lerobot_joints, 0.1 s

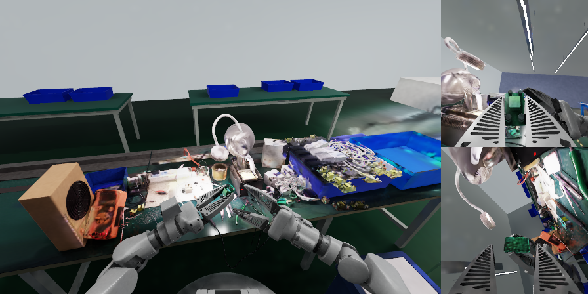R joints -76 -23 1 -71 129 -77 5, 307 -48 160, 47 85 22, -29 39 -88, 83. L joints 77 30 24 -83 -46 -30 -53, 324 4 173, 47 -84 27, -88 -45 13, 40. Base. Camera -120 24 614, 86 0 -50, 0 -100 0
{"right_j1.pos": -75.7, "right_j2.pos": -22.6, "right_j3.pos": 1.0, "right_j4.pos": -70.7, "right_j5.pos": 129.2, "right_j6.pos": -77.1, "right_j7.pos": 5.3, "right_grip.pos": 69, "left_j1.pos": 77.0, "left_j2.pos": 30.4, "left_j3.pos": 23.6, "left_j4.pos": -83.0, "left_j5.pos": -45.6, "left_j6.pos": -29.6, "left_j7.pos": -52.7, "left_grip.pos": 33, "forward.pos": 0.0, "left.pos": 0.0, "turn_left.pos": 0.0}

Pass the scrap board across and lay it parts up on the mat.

{"right_j1.pos": -79.9, "right_j2.pos": -25.1, "right_j3.pos": 7.1, "right_j4.pos": -75.1, "right_j5.pos": 122.6, "right_j6.pos": -77.2, "right_j7.pos": 10.2, "right_grip.pos": 70, "left_j1.pos": 82.8, "left_j2.pos": 35.2, "left_j3.pos": 20.5, "left_j4.pos": -92.4, "left_j5.pos": -43.1, "left_j6.pos": -26.7, "left_j7.pos": -43.5, "left_grip.pos": 29, "forward.pos": 0.0, "left.pos": -0.1, "turn_left.pos": 0.0}
